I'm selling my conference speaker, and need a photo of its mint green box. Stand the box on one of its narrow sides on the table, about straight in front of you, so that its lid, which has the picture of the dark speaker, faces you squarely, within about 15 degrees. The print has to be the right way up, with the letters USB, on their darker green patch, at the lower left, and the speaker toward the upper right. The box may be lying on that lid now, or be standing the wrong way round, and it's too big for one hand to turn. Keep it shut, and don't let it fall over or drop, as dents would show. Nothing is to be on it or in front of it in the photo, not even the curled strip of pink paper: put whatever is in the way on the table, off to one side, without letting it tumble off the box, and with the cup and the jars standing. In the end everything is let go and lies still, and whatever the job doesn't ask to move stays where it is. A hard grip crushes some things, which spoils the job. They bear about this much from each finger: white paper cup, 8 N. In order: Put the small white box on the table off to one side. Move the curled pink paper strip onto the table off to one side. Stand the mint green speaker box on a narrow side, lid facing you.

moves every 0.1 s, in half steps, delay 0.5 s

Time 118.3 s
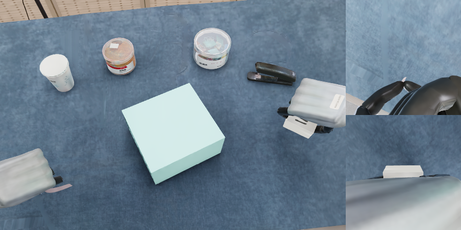C560 R576639323500600501416500555053e611537262 L424646290500600501578499562000e395536244

R498520496 L502518496
R500516496 L502512496
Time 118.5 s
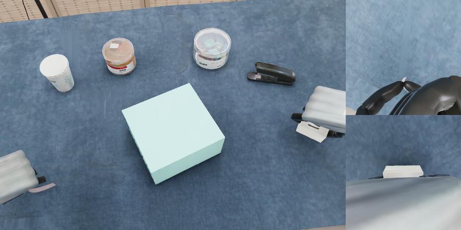C560 R583646323501600500416501554053e611544262 L416651291499600501577500564000e395542244

R500508498498500500532 L502502496498500500524
R500500498500500500532 L500492496498500500524
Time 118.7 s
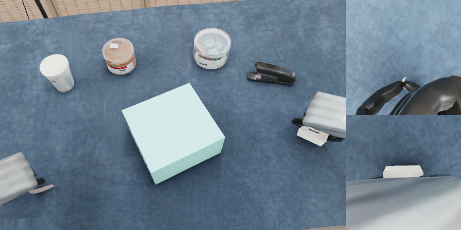C560 R583650323500600501416500554053e610549262 L416655291500600501577499564000e396547244

R500498500500500500517 L500492500500500500516
R500500500500500500505 L498498500500500500505
